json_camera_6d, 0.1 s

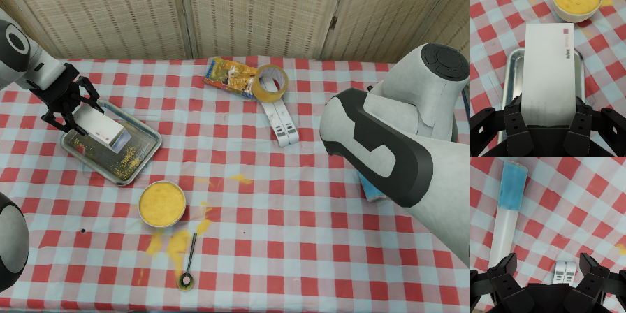R 253 -30 766, -9 30 95, -89 40 -21, 80. L -354 -86 835, 38 55 74, -53 79 -32, 51. Camera 864, -1 -38 -93
{"right": {"position": [0.253, -0.030, 0.766], "rotation": [0.439, 0.868, -0.231, -0.894, 0.396, -0.210], "gripper": 0.080}, "left": {"position": [-0.354, -0.086, 0.835], "rotation": [0.761, 0.268, -0.591, -0.526, 0.788, -0.320], "gripper": 0.051}}

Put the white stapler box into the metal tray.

{"right": {"position": [0.301, -0.052, 0.799], "rotation": [0.280, 0.900, -0.334, -0.960, 0.257, -0.115], "gripper": 0.080}, "left": {"position": [-0.368, -0.084, 0.889], "rotation": [0.742, 0.291, -0.604, -0.557, 0.770, -0.313], "gripper": 0.012}}
